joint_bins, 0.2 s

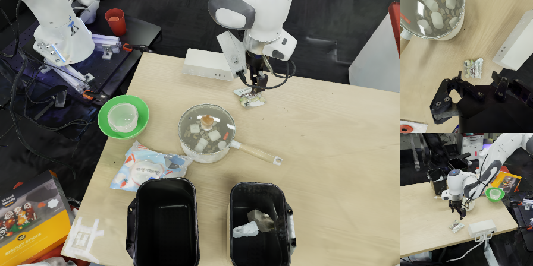R joints 5 34 3 -105 1 138 -35, 641 89 95, -1 2 -100, -66 75 2, 88. Camera 728 -449 765, -20 41 -89, 90 43 0

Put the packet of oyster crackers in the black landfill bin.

129 129 128 128 128 130 129 255
